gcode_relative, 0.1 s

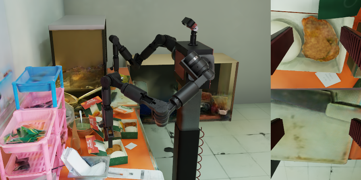R 442 -434 128, -1 0 -100, 1 -100 0, 86. L 522 461 67, -1 1 -100, 23 -97 -1, 67. Camera 508 1778 859, -10 -93 -34, -99 10 0

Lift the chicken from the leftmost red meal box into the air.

T2 G91 G1 X0.1 Y-0.4 Z-0.5 A0.0 B0.0 C0.0 S68.0
